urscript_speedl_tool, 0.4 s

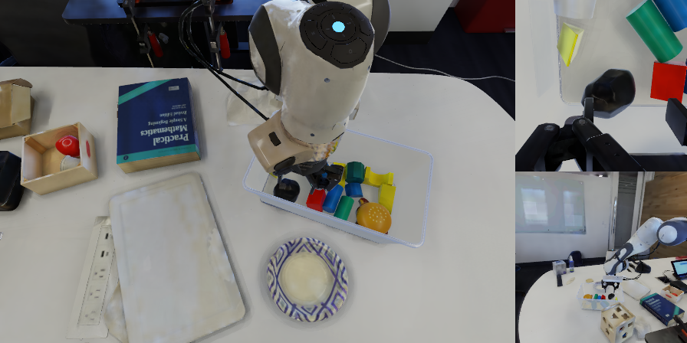R 67 513 233, -1 100 1, 94 1 -35, 63. Camera 598, -2 89 45, 100 2 0

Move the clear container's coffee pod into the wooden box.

speedl(in_tool([0.094, 0.007, -0.011, 0.51, 0.00, 0.01]), a=5)
rq_move(71)
